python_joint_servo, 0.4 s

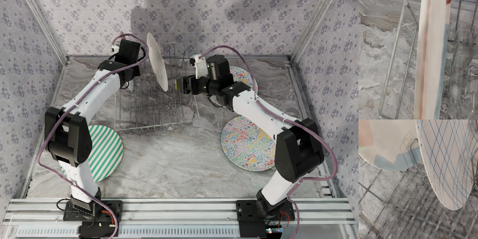R joints 29 96 74 -9 -21 16, 405 -14 231, 54 70 -47, 57 -71 -40, 44. L joints -21 105 92 -34 -28 -23, 491 214 213, 72 25 -65, 28 -96 -5, 3. Camera -171 3 931, 51 0 -86, 0 -100 0
right.servo_j([0.502, 1.671, 1.297, -0.152, -0.361, 0.277])
right.gripper.move(0.044)
left.servo_j([-0.367, 1.837, 1.613, -0.592, -0.485, -0.402])
left.gripper.move(0.003)

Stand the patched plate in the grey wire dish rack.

right.servo_j([0.582, 1.803, 1.362, 0.016, -0.159, 0.102])
right.gripper.move(0.045)
left.servo_j([-0.353, 1.829, 1.540, -0.544, -0.448, -0.405])
left.gripper.move(0.000)
